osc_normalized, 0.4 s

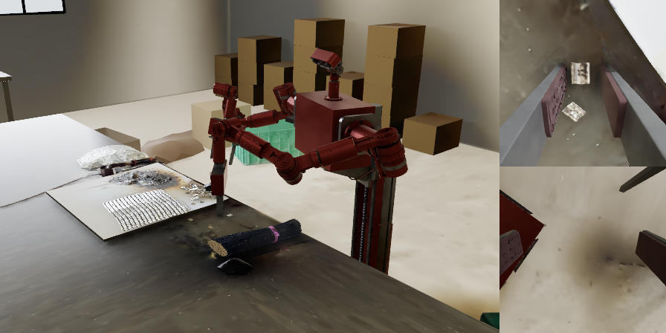R 318 -409 10, 21 4 -98, 60 -79 10, 94. L 467 63 -16, 0 0 -100, -37 -93 -1, 26. Camera 941 1678 768, -32 -88 -34, -94 34 0

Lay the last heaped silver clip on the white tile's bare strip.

[0.000, 0.000, 0.000, 0.000, 0.000, 0.000, -1.00, -0.001, -0.008, -0.005, -0.013, 0.000, -0.011, 0.84]
